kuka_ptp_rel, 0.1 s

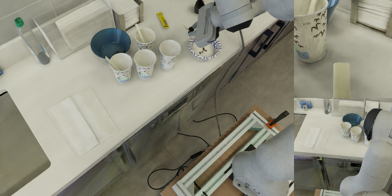R joints -24 12 -1 -129 76 136 -80, 551 -172 110, 58 46 -67, 62 -78 0, 10. Camera 173 396 780, 34 -29 -89, -64 -77 1

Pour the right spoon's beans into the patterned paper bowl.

PTP_REL {A1 -1.75, A2 0.37, A3 -0.41, A4 -0.26, A5 1.74, A6 -4.44, A7 -2.87}
GRIP(6.4)
